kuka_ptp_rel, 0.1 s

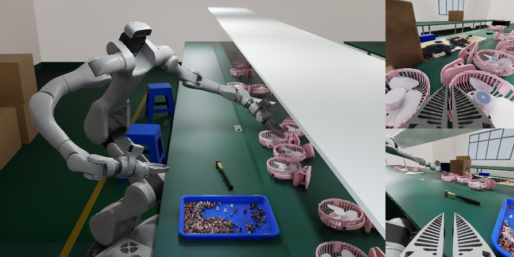R joints -104 -68 15 -101 46 27 58, 298 -185 121, 26 91 -32, 96 -27 0, 19. L joints 74 56 -23 -61 -44 1 -46, 498 641 71, 87 -16 -47, -18 -98 1, 6. Base. Camera 1231 -1356 847, -52 78 -34, 83 56 0

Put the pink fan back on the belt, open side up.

R: GRIP(20.6)
L: PTP_REL {A1 0.07, A2 -0.08, A3 0.05, A4 -0.03, A5 0.11, A6 0.00, A7 0.10}
L: GRIP(16.9)
